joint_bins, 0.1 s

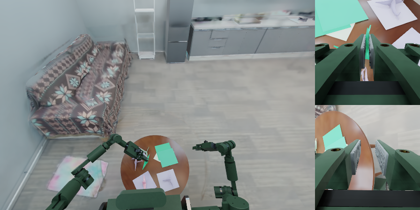R joints 132 -71 84 91 47 -103 -150, 513 -407 127, 37 44 -82, -8 -86 -50, 25. L joints -138 -90 145 -61 -79 73 60, 458 13 86, -23 -67 -70, -97 22 10, 5. Camera -62 -45 1274, 69 -4 -72, -6 -100 0

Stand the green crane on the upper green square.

128 128 128 128 128 128 128 78 127 129 128 126 127 129 126 1
